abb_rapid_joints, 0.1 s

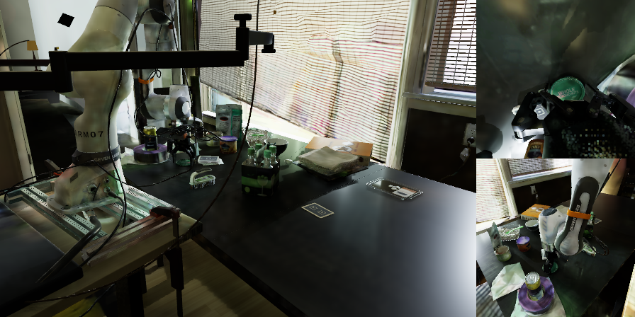R joints 18 37 2 -130 -9 167 16, 477 182 2, 1 -1 -100, -23 97 -1, 88. Camera -488 -931 545, 73 60 -33, 64 -77 1
MoveAbsJ [17.8,37.3,1.9,-129.8,-8.6,167.2,15.5], vmax, fine, tool0;
g_MoveTo 87.6;

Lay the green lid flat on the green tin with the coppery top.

MoveAbsJ [17.6,37.3,2.0,-129.7,-8.6,166.7,15.4], vmax, fine, tool0;
g_MoveTo 87.8;
